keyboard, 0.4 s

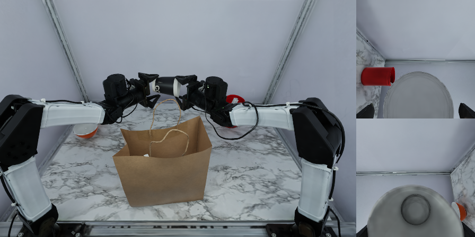R 5 354 624, -69 0 72, -1 100 -1, 88. L -83 357 635, 69 1 72, -1 -100 1, 93. Camera 647, 1 64 77, 100 -2 0

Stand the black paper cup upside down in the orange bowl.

R> x1 L> d7 w7
